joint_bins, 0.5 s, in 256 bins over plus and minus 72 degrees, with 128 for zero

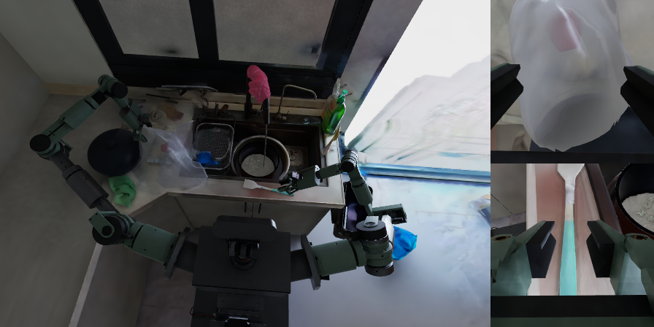R joints 128 -61 -97 -106 87 95 -22, 355 -156 265, -2 72 -69, 98 -14 -16, 29. L joints -19 24 8 -84 -114 89 58, 526 504 381, 0 -17 -99, -100 3 0, 75. Camera -178 -9 1439, 48 3 -88, 7 -100 1

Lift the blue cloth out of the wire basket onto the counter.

146 118 117 113 77 145 194 101 115 135 125 129 126 140 116 254
